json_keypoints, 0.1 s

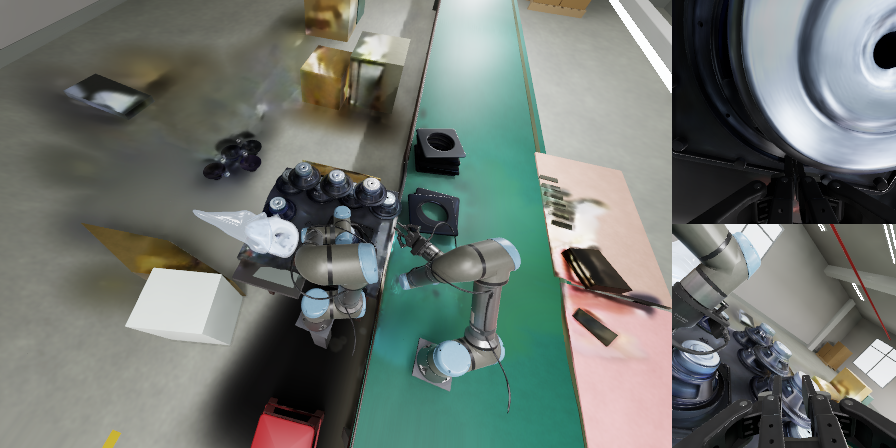R 476 52 249, 44 90 0, 68 -34 64, 23. L 336 297 39, -17 -5 -99, 25 -97 1, 4. Camera -263 91 1304, 51 19 -84, 37 -93 1
{"right": {"points": [422.4, -55.2, 248.5, 460.8, 59.8, 234.8, 490.5, 45.0, 262.8]}, "left": {"points": [355.3, 302.9, 157.7, 338.5, 285.3, 39.6, 332.5, 308.8, 39.4]}}

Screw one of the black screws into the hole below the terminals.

{"right": {"points": [422.2, -54.6, 248.6, 460.4, 60.5, 235.0, 490.5, 45.4, 263.3]}, "left": {"points": [355.6, 300.1, 157.6, 336.1, 278.8, 39.5, 333.8, 317.7, 39.3]}}
